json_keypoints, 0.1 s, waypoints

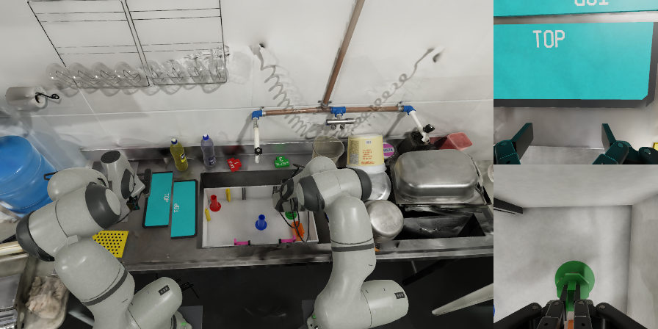R 534 -252 -156, -1 0 -100, 0 -100 0, 10. L 526 477 44, 0 0 -100, -100 -2 0, 84. Camera -122 16 1250, 56 -3 -83, -5 -100 0
{"right": {"points": [534.9, -251.3, -36.1, 533.8, -236.7, -156.2, 533.9, -266.5, -156.1]}, "left": {"points": [526.5, 477.0, 164.2, 474.4, 475.6, 44.2, 578.5, 478.0, 44.2]}}

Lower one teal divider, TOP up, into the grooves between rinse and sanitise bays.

{"right": {"points": [534.2, -251.8, -38.1, 533.7, -241.5, -158.1, 534.0, -261.7, -158.2]}, "left": {"points": [526.8, 476.2, 164.0, 474.8, 474.2, 44.0, 578.8, 477.8, 44.0]}}
